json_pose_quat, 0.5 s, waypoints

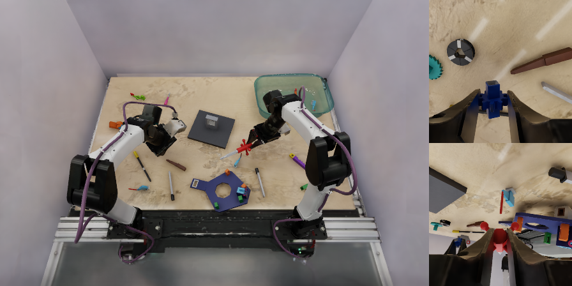R 303 -136 112, -6 29 -96, -88 -46 -8, 18. L 302 230 75, 28 -22 -94, -77 -64 -8, 35. Camera -155 12 954, 48 0 -87, 0 -100 0
{"right": {"position": [0.303, -0.136, 0.112], "rotation": [0.108, -0.848, 0.509, 0.101], "gripper": 0.018}, "left": {"position": [0.302, 0.230, 0.075], "rotation": [0.039, 0.887, -0.425, 0.174], "gripper": 0.035}}

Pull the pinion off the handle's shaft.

{"right": {"position": [0.296, -0.219, 0.092], "rotation": [0.057, -0.857, 0.510, 0.049], "gripper": 0.000}, "left": {"position": [0.367, 0.220, 0.077], "rotation": [0.176, 0.841, -0.453, 0.237], "gripper": 0.000}}
